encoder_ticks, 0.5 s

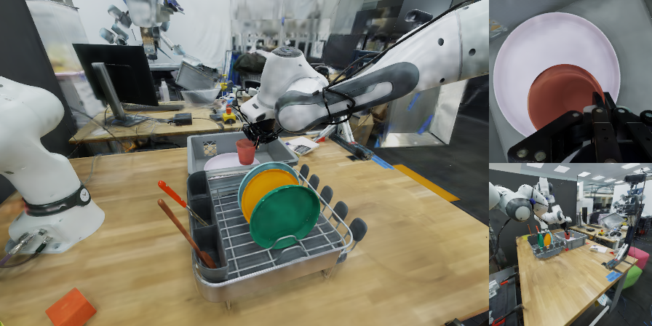R joints 8 63 31 -59 -46 135 -111, 793 352 152, 39 5 -92, -37 -91 -21, 5. Camera 180 578 496, 80 -24 -54, -28 -96 2
2137,2768,2396,1375,1525,3586,784,5

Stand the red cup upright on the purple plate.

2162,2845,2364,1422,1521,3632,793,0
